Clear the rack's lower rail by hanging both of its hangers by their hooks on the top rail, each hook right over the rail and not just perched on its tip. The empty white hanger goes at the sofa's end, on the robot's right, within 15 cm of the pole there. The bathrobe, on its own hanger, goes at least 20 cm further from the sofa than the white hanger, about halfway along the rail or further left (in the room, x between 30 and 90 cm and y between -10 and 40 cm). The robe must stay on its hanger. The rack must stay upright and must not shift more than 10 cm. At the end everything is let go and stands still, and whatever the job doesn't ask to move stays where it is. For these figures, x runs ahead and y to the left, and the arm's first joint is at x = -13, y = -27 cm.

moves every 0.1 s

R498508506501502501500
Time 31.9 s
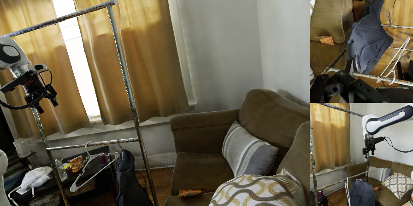C513 R369538461523597503404523517084e350465339

R497516512502503501500
R494532523504506502500
R491545531506509503500
R489560541507512504500
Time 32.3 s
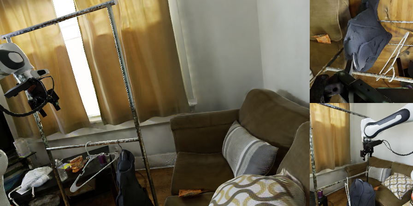C513 R367545468522597506405520523084e351464344

R488570547508514505500
R488577552508516505500
R488579555509516505500
R488580557509516505500
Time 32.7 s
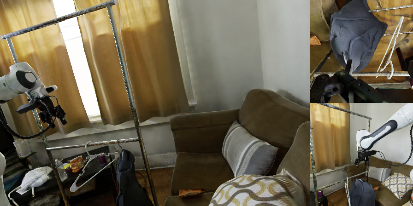C513 R363567482518598512408512537084e355462361

R487580558509516505500
R488574555509516505500
R487568554509515506500
R489555549508513505500
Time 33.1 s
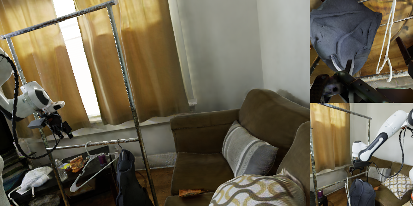C513 R359589495517597519414505551084e364465382

R490545543508511504500
R494534536510507499500
R496527531513504495500
R495523526515502492500
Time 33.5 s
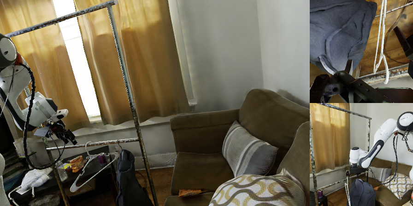C513 R358600504519594527417501556084e370471395

R494520523515502491500
R494519522516501491500
R495518523516501491500
R496520524517501490500
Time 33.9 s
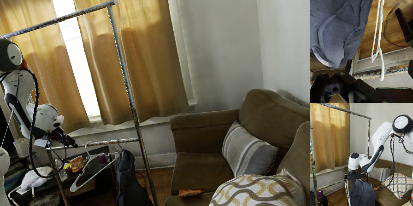C513 R356606508528587541417501556084e368474402

R496521525518501489500
R497521524518501488500
R497519524518501488500
R498512520513501492500
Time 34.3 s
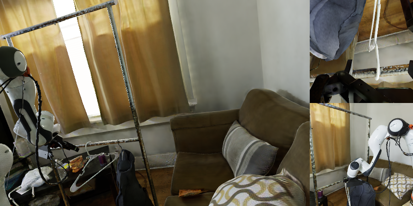C513 R354613513537575554417501556084e365479408

R500506515508501496500
R502500512505501498500
R504496510503500498500
R504496507503500498500
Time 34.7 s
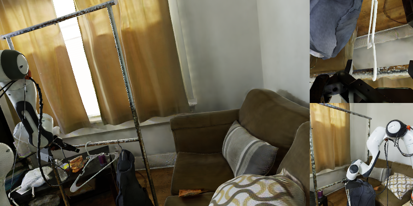C513 R354614515538573557417500556084e364480410

R503497506
R502498504
R500500502
hold
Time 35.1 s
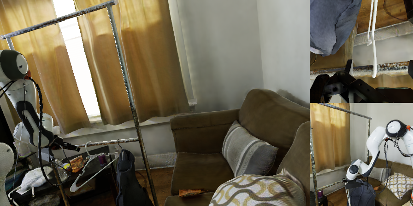C513 R354613516539571558417500556084e364481410

hold
hold
hold
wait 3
R504509505500500500491
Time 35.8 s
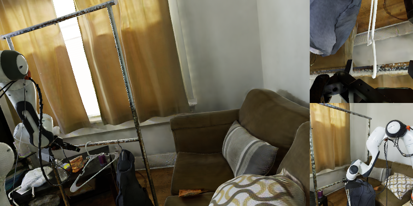C513 R354614516539571559417500556083e364481411

R507518510500500500491
R512533517499500501480
R516546524499500501486
R516550527499500501477
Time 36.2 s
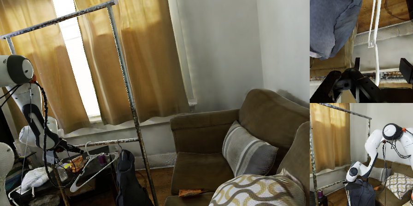C513 R358621520540570559417500556062e365486416

R516550528499500501487
R515544528499500502476
R514538528500500502485
R512531526500500502480
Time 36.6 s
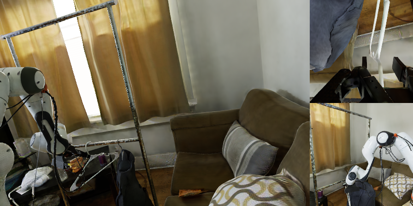C513 R363633527541570558417501556039e366497425

R511526523500500502487
R506517516500500503495
R502510510
R500505505499499503500
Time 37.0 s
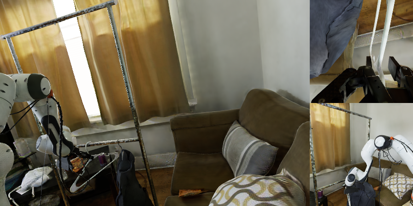C513 R365638531541570559418501557029e368503429

R498502502499499503500
R498501500499499503470
R499501499499499502470
R500501499499499501473
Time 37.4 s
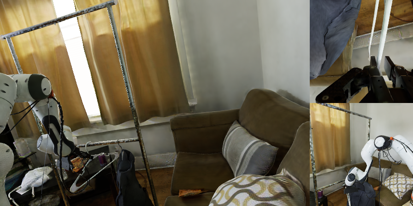C513 R365639532540571559417500556012e368503429

R500500499499500501483
R499500499499500500493
R499500499499500500493
R499500499499500500493
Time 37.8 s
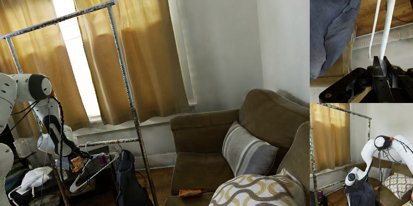C513 R365639532539571559417499556007e369503429

hold
hold
hold
hold
